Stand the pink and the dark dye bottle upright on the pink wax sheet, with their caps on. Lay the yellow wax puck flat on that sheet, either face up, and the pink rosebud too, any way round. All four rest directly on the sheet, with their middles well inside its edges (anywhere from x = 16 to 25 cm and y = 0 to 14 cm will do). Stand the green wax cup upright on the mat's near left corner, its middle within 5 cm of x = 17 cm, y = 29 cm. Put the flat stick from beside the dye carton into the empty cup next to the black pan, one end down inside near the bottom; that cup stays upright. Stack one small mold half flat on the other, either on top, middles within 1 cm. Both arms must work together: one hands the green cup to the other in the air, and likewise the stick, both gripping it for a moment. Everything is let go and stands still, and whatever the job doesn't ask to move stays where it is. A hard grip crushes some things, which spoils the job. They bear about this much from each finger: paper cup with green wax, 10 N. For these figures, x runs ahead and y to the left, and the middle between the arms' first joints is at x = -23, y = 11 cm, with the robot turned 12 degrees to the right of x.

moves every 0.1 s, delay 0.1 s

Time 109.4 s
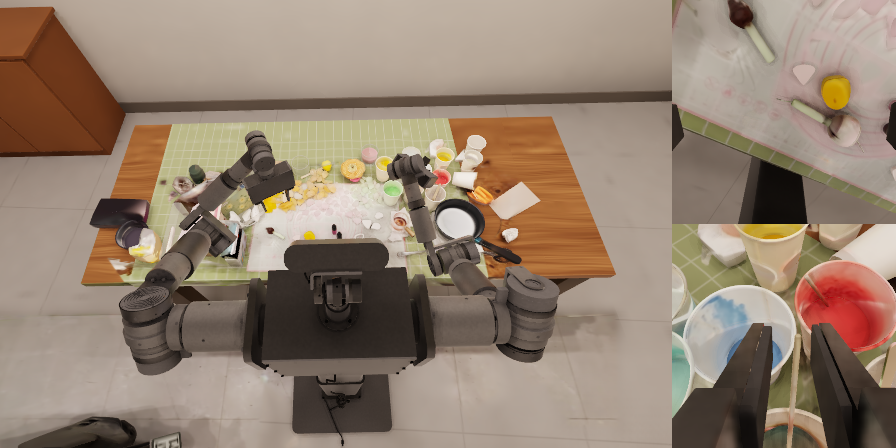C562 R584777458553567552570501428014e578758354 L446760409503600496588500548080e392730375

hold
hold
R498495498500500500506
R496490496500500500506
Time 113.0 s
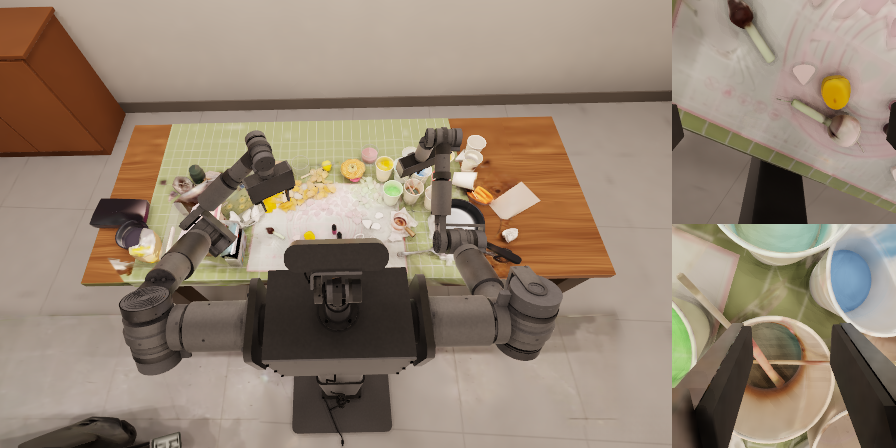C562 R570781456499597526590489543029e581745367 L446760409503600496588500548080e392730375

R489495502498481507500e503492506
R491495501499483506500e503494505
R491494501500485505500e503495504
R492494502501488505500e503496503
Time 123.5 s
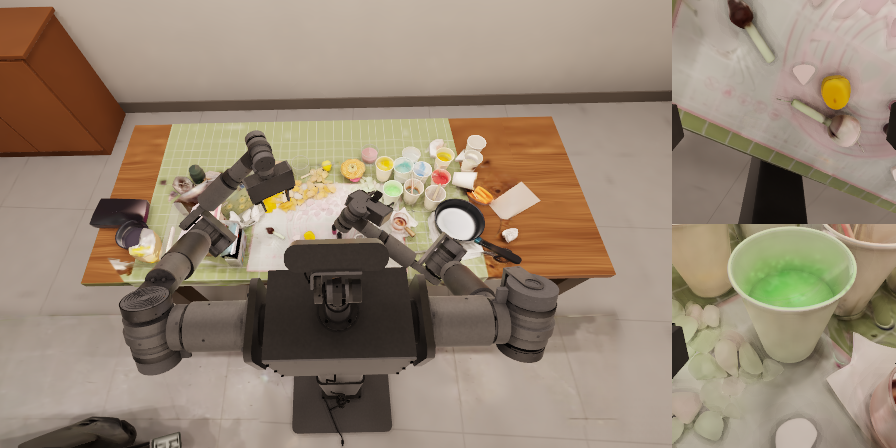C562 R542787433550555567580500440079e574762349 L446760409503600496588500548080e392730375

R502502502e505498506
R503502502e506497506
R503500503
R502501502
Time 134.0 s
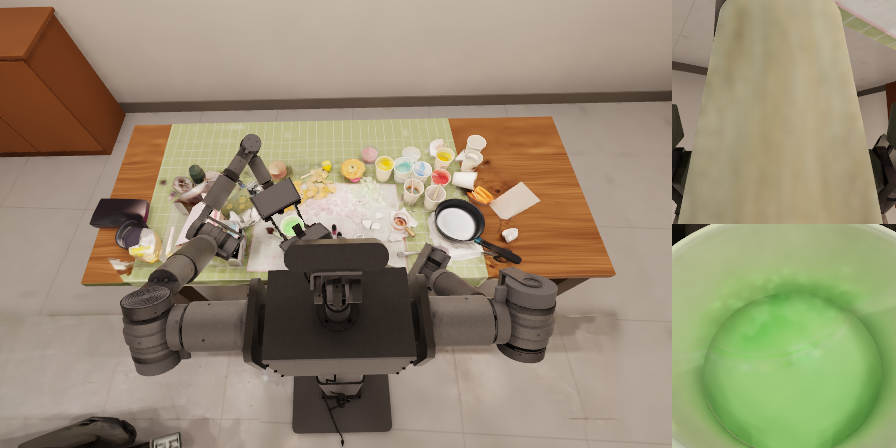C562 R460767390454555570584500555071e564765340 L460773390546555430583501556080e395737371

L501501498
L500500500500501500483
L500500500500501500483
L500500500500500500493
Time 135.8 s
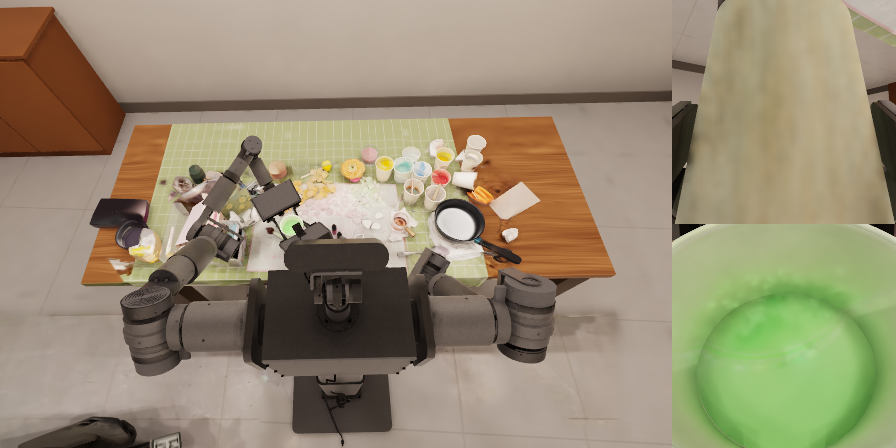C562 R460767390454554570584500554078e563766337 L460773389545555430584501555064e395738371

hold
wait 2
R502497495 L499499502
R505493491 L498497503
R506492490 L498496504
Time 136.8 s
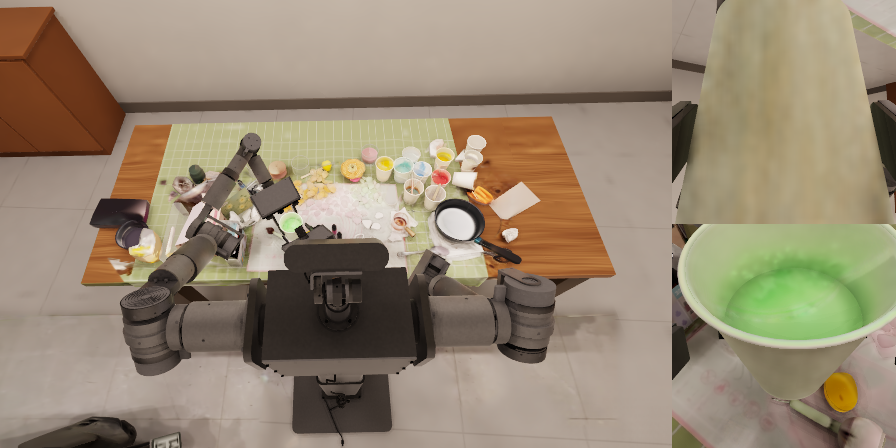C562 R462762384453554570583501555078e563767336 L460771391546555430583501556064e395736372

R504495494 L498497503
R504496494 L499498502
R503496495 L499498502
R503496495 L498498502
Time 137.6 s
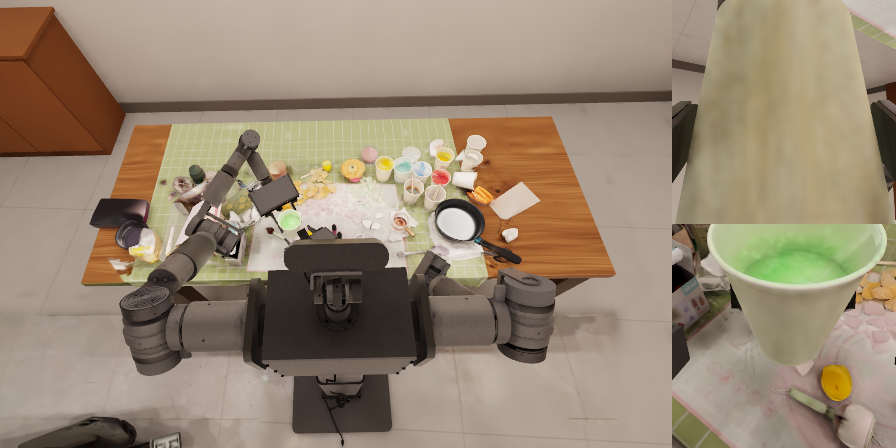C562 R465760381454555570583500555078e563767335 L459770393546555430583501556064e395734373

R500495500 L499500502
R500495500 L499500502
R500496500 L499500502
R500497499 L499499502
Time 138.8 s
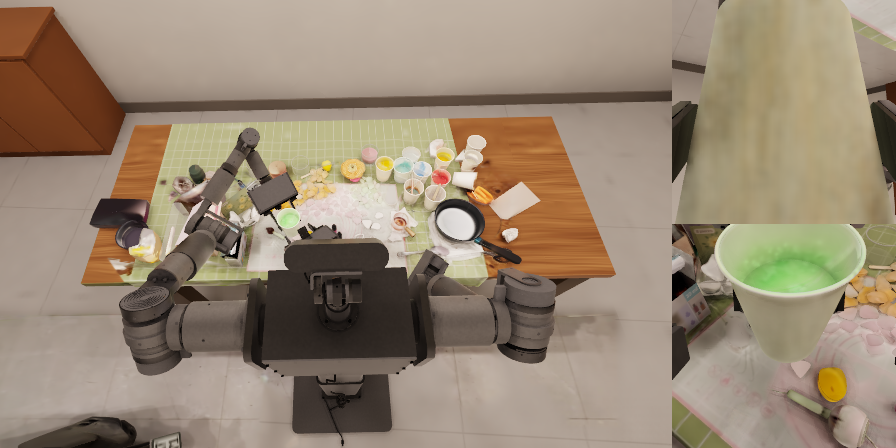C562 R466757381454554570584500555078e561766336 L458770394546555430583501555064e395732374

R500497500e499496506
R500497500e499496507 L499499501
R500497500
hold
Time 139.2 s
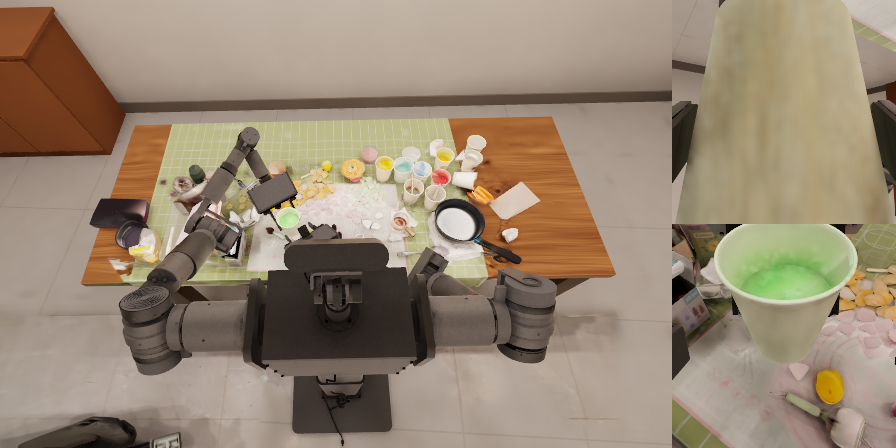C562 R466755382454554570584500555078e561765337 L457769394546555430583501555064e395732374

hold
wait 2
L496508497501502500500e499502499
L486527489501507501500e499508496
L473548479501513501500e498514492
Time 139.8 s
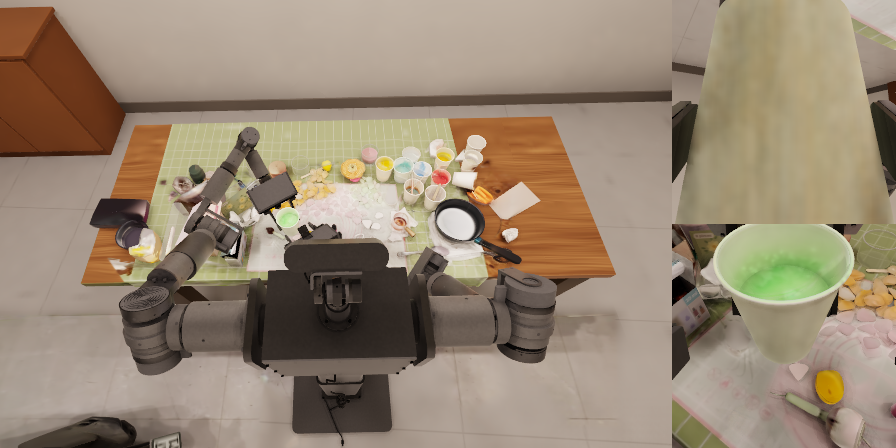C562 R466755382454554570584500555078e561765338 L455772393543556429586499551064e395733373

L463559470500517501500e497519489
L459558467498519501500e497520488
L463547469497517501500e498516490
L476529479498510501500e498512493
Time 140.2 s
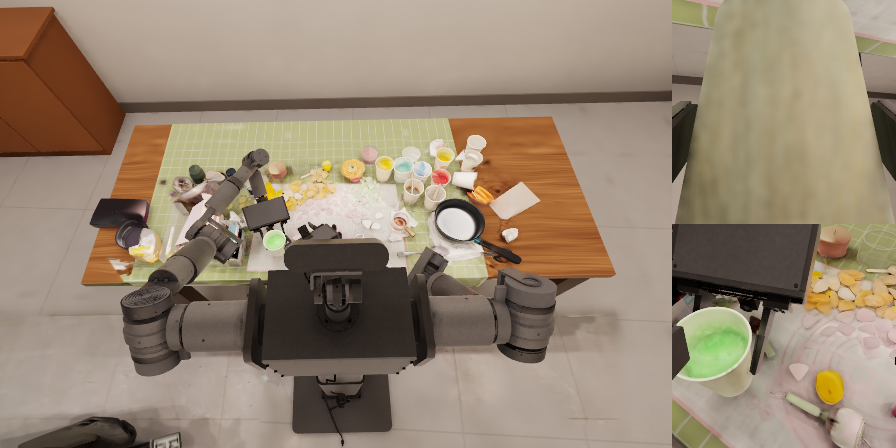C562 R466755382454554570584500555078e561765338 L440795381523556420596500527064e394739370

L490512491499504500500e498506496
L498503497
hold
hold
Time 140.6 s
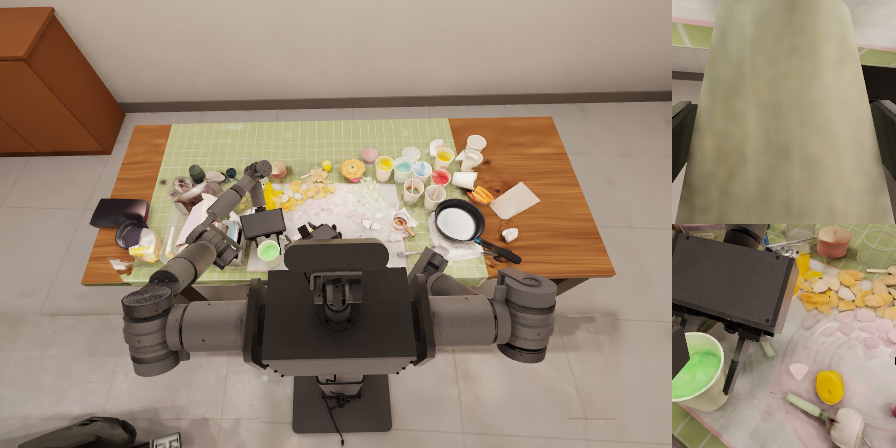C562 R466755382454554570584500555078e561765338 L437799378520554418597500524064e394742369

hold
R502502502500500499500e500499501
R506507508500500495500e501499502
R512514516499500491500e502499504
R519521523498500487500e505498506
R526526530497499484500e507498508
R532530533495498482500e509497510
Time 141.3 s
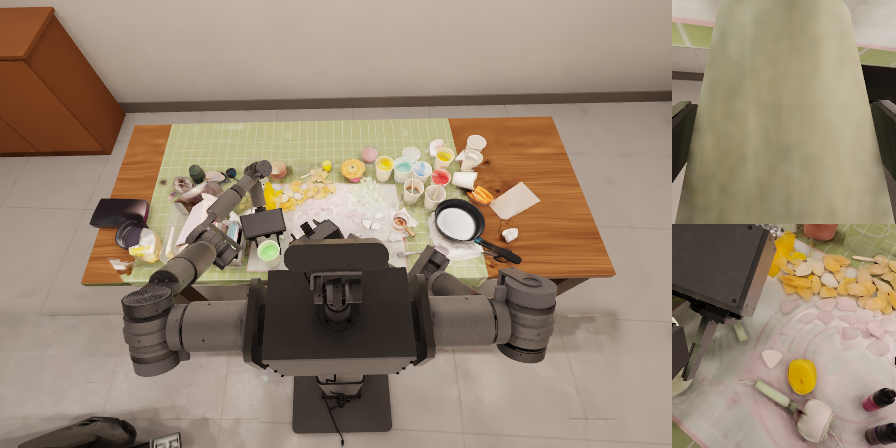C562 R472763389463563568581486557078e562764340 L437799378520554418597500524064e394742369

R538533535493497480500e510497512
R543534536492496479500e511496513
R547535534490495479500e512495513
R550535531488494480500e513495514
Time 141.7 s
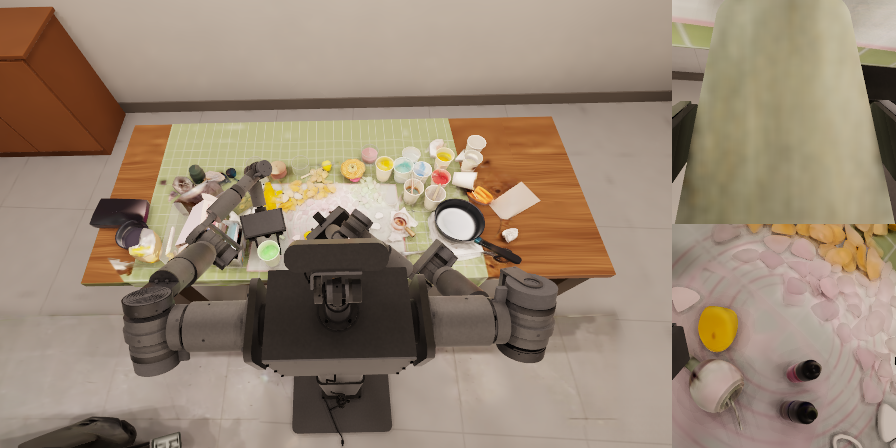C562 R489778403481579558569468566078e567763345 L437799378520554418597500524064e394742369

R552533527486492481500e514494514
R552530523485491483500e514494514
R551526519484490486500e514493514
R548523514484489489500e515493513
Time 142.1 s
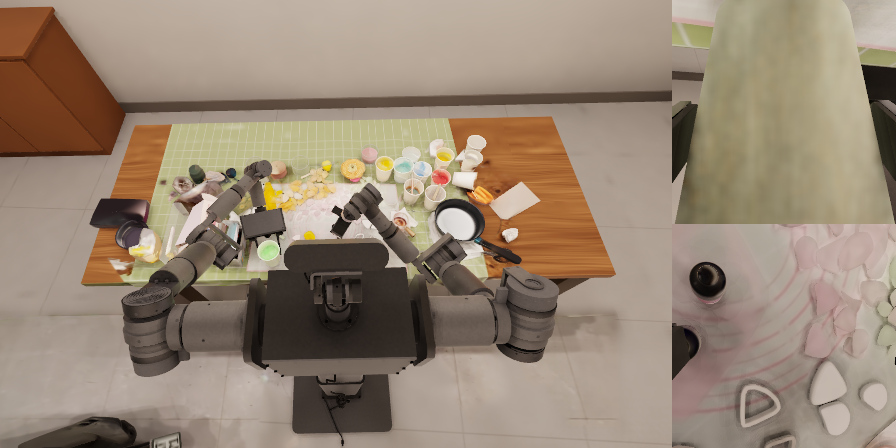C562 R509791412496593538548469582078e572760350 L437799378520554418597500524064e394742369

R545520510484490492500e514493513
R541516506484490494500e513493512
R536512504485489497500e512493511
R531509502486490499500e511494510
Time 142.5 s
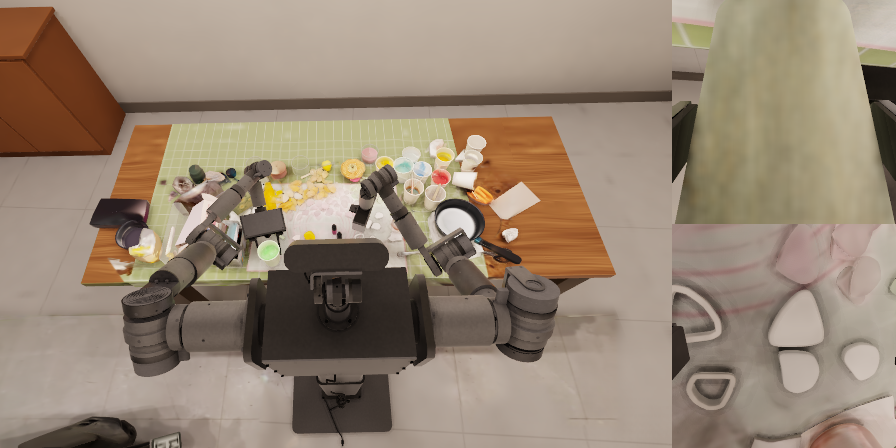C562 R526798415501599515530485594078e577758355 L437799378520554418597500524064e394742369

R526507501488492500500e510494508
R520505500491494501500e508496506
R514503500494495501500e506497504
R508501500497497500500e504498503
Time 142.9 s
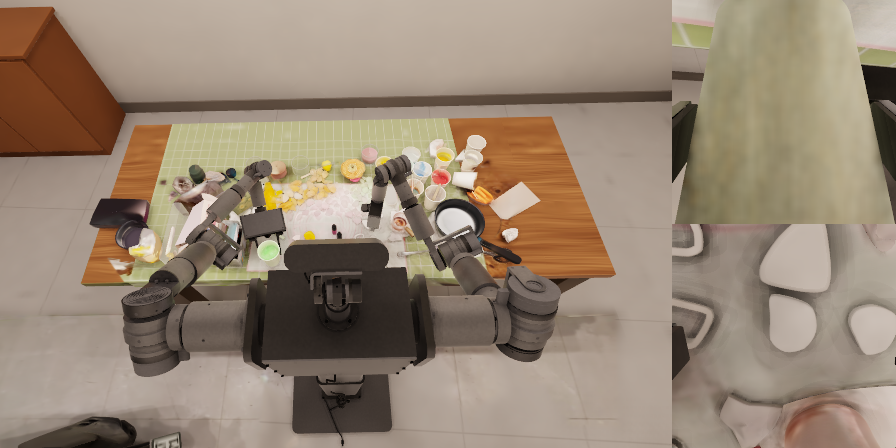C562 R534801415500600501519499598078e580756358 L437799378520554418597500524064e394742369

R503500500e502499501
hold
hold
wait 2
R501500500500500500465 L500503500
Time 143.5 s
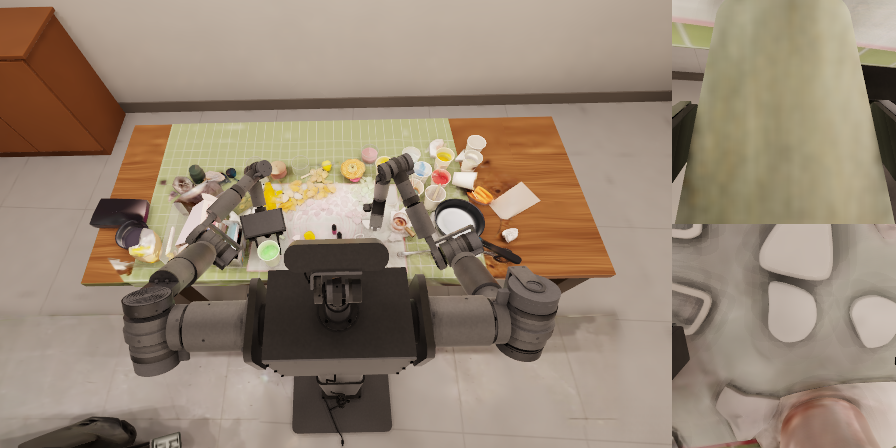C562 R535800415500600500519500598078e580756358 L437799378520554418597500524064e394742369

R501500500500500500465 L500506500
R500506500500501500482 L500504500
R500512501500502500495 L500502500
R501515500 L501502501
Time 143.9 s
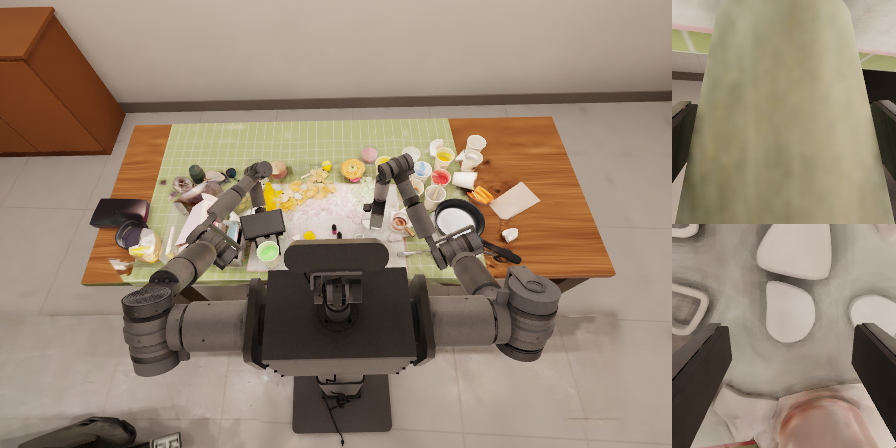C562 R535802415499600500520500598044e581756358 L437800378519554418597500523064e394741369

R501515499499502500500 L501502500
R501515500
R501515500500502500500 L500501500
R501514499 L500502500
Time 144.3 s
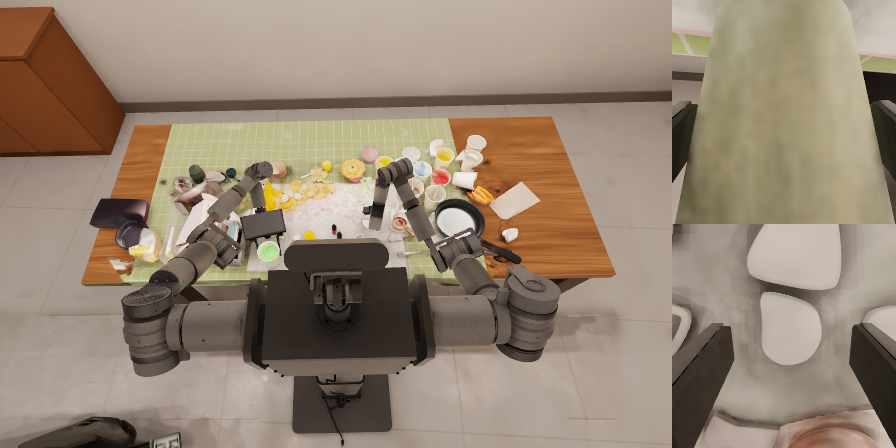C562 R535808415499600500522500598044e581757356 L437801378519554418597500523064e394741369

R501514499499502500500 L500502500
R500510499 L500504500500499500500
R500506499 L500506500
R500503500 L500505500
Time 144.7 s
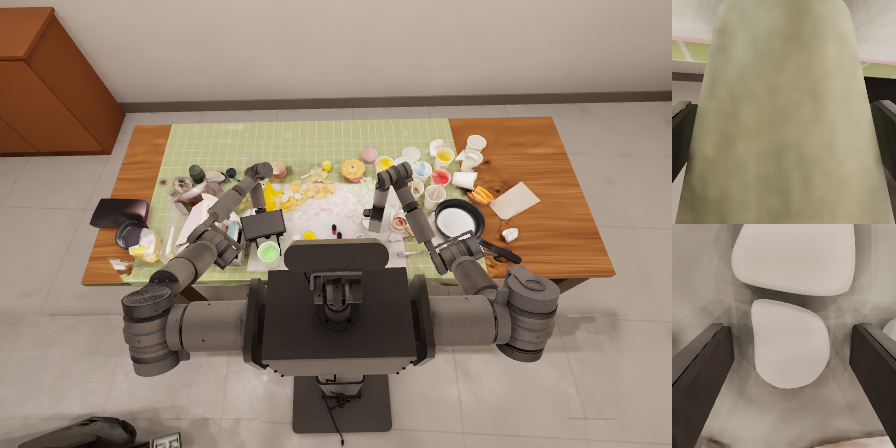C562 R535812415499600499524501597044e581759355 L437802378520554419597500524064e395741369

R500502500 L501504500
R500501500500500500477 L501502500500500500516
R500501500500500500477 L500500500500500500516
R500500500500500500491 L500500500500500500505
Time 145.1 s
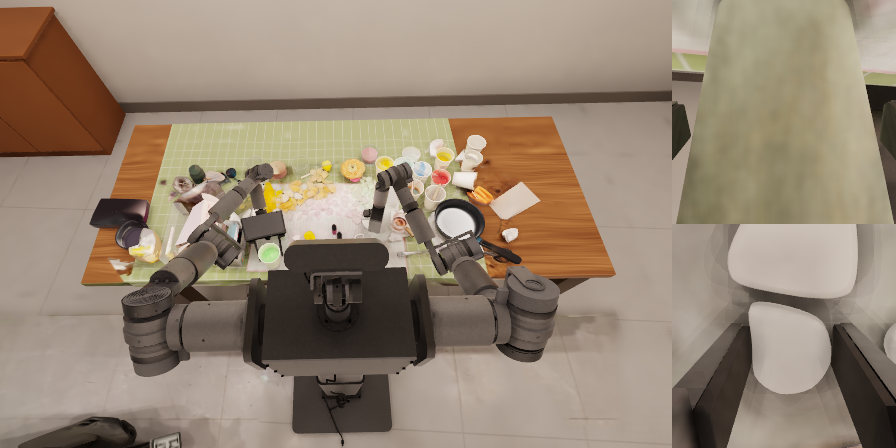C562 R535813415499600499524501597027e581759355 L437804378520554418597500524079e395741369

R500500499500500500494
R500501499500500500494
R500500500500500500494
R501494502500500500504 L499496505501500501500
R503489503 L498492509503500501500
R503486503 L498490511504500501500
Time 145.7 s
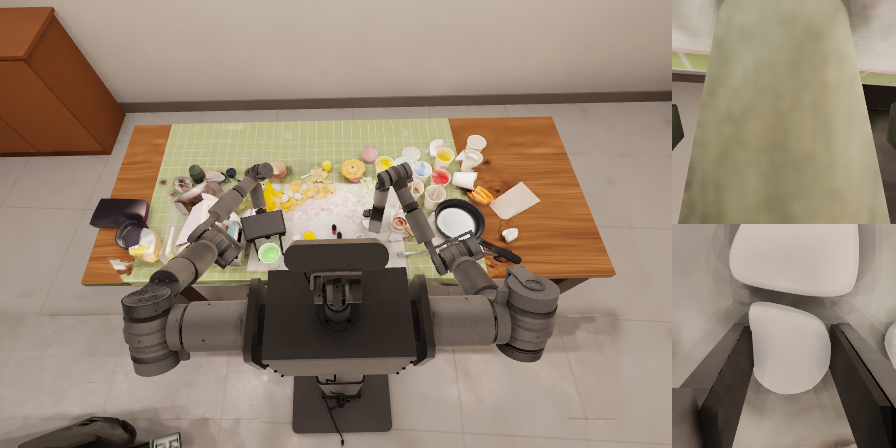C562 R536812415500600499524501597027e581758355 L437802379520556419597501524079e395740370

R502490503 L499494508
R504494506 L498495507502500500500e496492505
R507495508 L498495506
R508495509 L496495507502500501500
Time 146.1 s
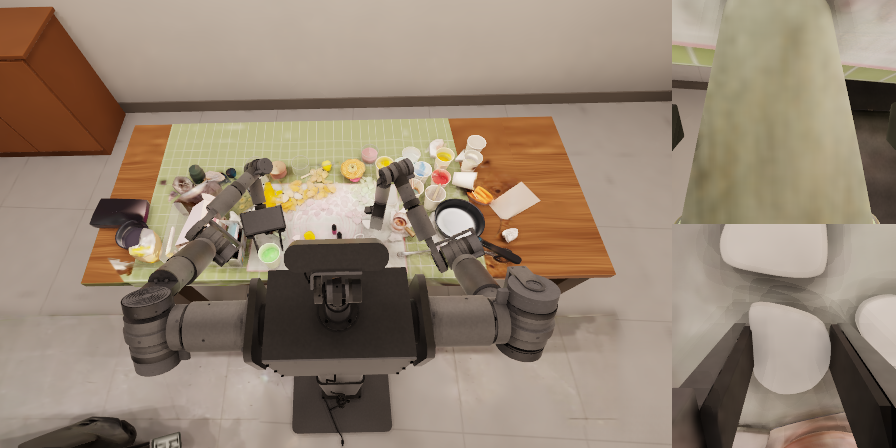C562 R537808418500600500524500597027e582757357 L436800382519558421597501524079e394738371

R508495508 L499495506
R507495507 L499495505502500501500
R506496506 L499496505
R504497505 L499497504
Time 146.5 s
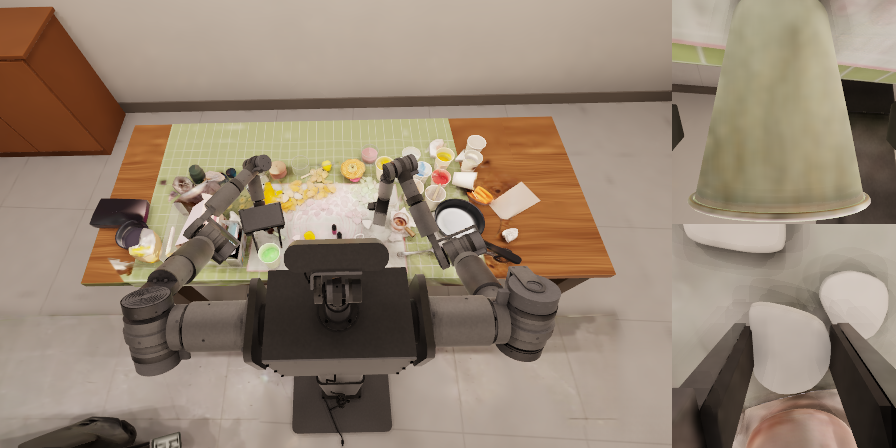C562 R540807420500600500524500597027e583755359 L436798384519560423597501524079e393737372

R504497505 L499497504501500500500
R504497505 L499497503
R504497505 L499497503501500500500
R504497504 L499497503
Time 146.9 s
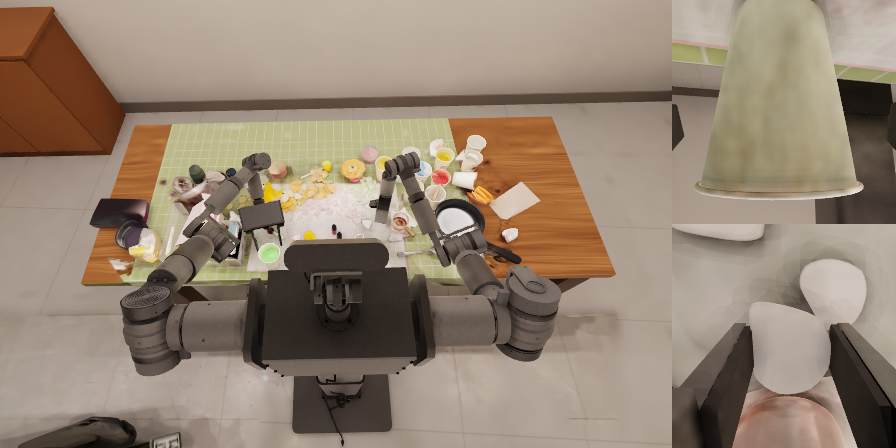C562 R541806422500600499524501597027e583754360 L435797385519561423597501524079e393736372

R504498503 L499498503501500500500
R503498503 L499498503
R502498503 L499498502
R503498503e496501498 L500498502501500500500
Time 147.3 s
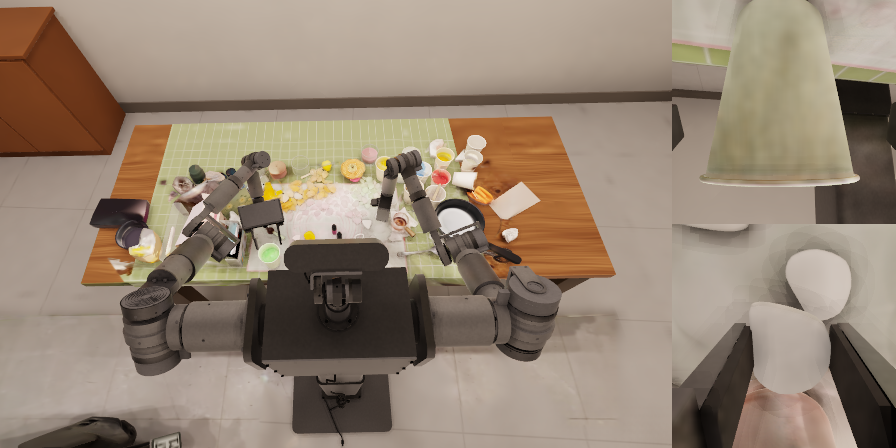C562 R543805423500600499524500597027e584754361 L435796387519562424597501524079e393735373

R503498503e496501498 L500499502
R500499501 L499499502
R500499501
R501499502 L500499501501500500500
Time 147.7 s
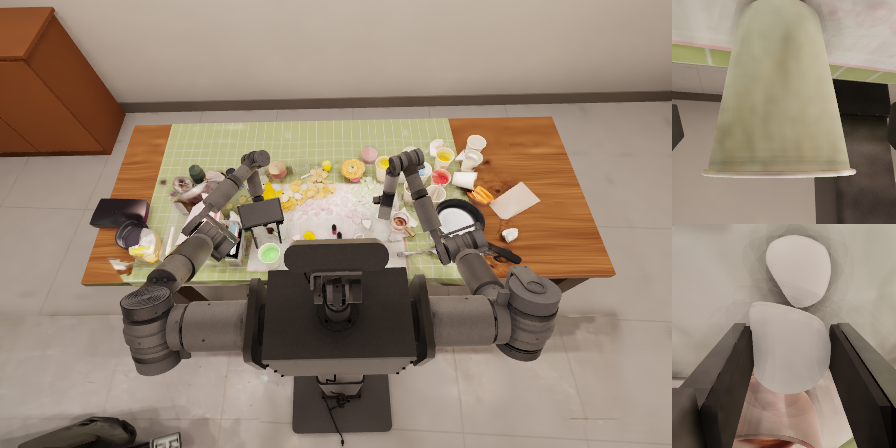C562 R544805425500600500525500597027e583753361 L435796387519563424597500524079e393735373

R502499502 L500499501
R502498502 L499499502
R502498502 L499499502
R501499502 L500498501
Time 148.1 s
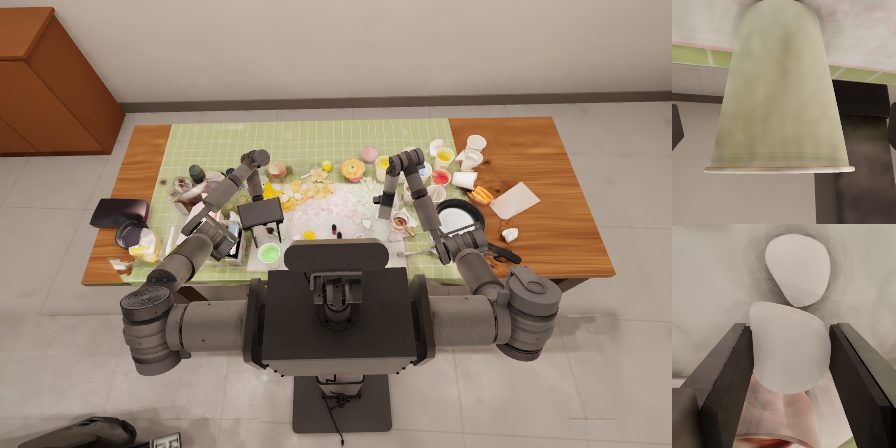C562 R544804425500600500524500597027e583753362 L435795388519563425597500524079e392734373

R501499502 L500498501501500501500
R502498502 L500499502
R502498502
R501499502e496501498 L499499501
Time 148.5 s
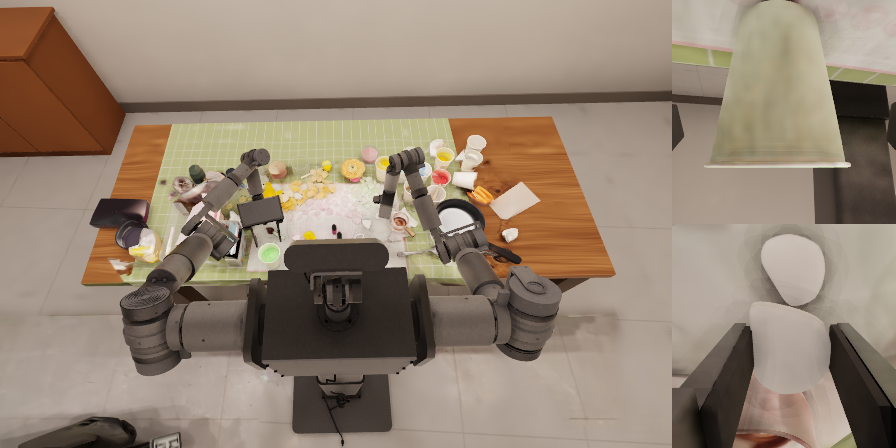C562 R545804426500600499524500597027e583753362 L435795388518564425597501524079e392734373

Re495502497
hold
hold
hold
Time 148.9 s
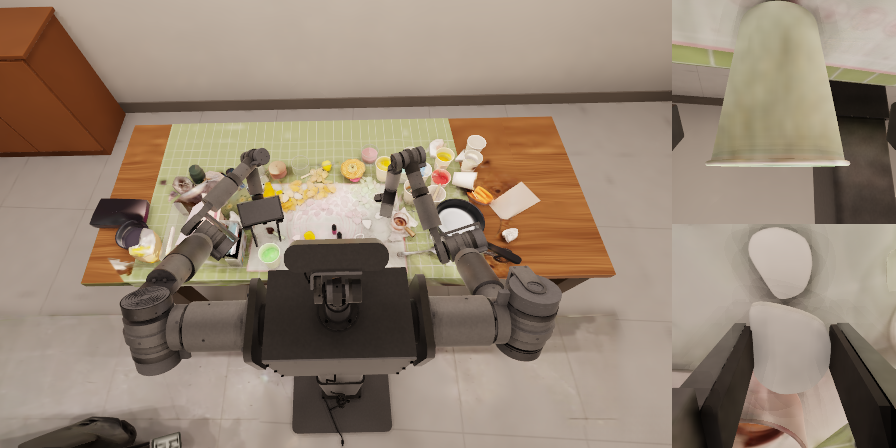C562 R545803426500600500524500597027e582752362 L435795389518564426597501524079e392734373

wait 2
R496503500
R491507500
R488509501
R487509501
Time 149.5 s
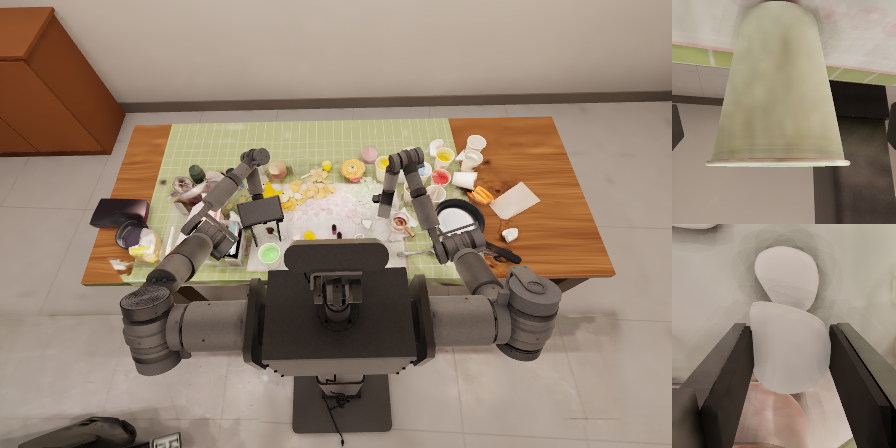C562 R542806426499600499524501597027e581752361 L435794389518564426597501524079e392734373

R487508500
R489507500
R494507500
R498508500
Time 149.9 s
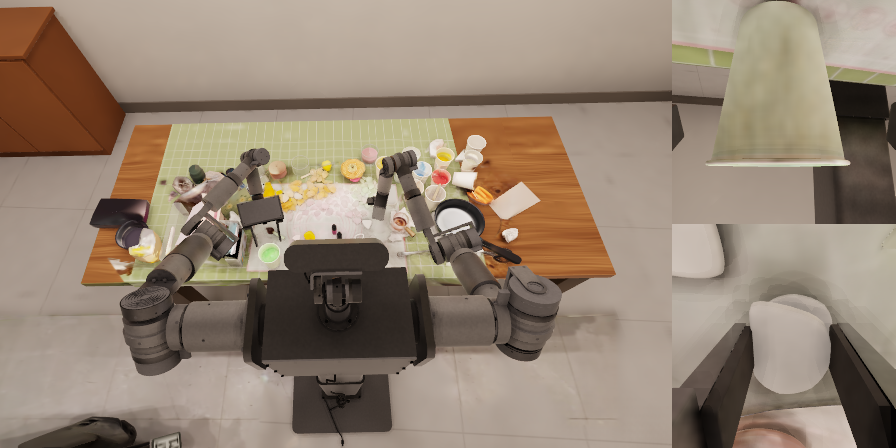C562 R538809426499600499524501597027e578752361 L435794389518564426597501524079e392734373

R500506500
R500503500
R500501500500500500514
R500501500500500500511
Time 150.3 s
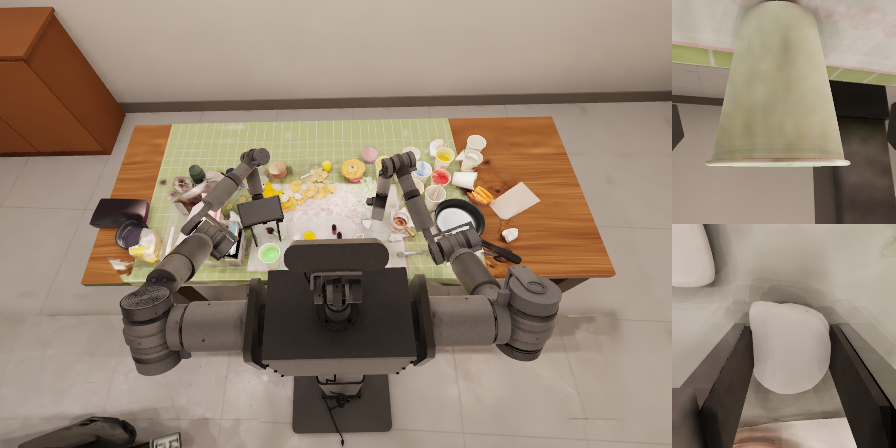C562 R538810427499600499524501597034e578752361 L435794389518564426597501524079e392734373

hold
hold
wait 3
R500494500
R500488500
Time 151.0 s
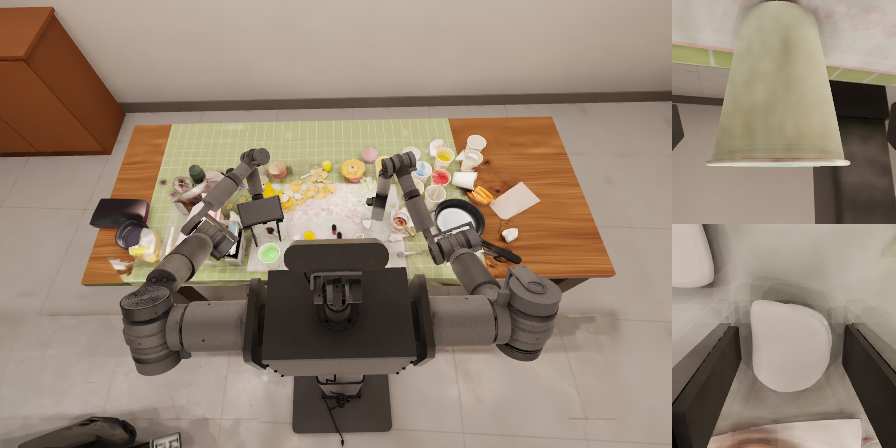C562 R538810426499600499524501597038e578752361 L435794389518564426597501524079e392734373

R500485500
R500489501
R500489501
R500487500
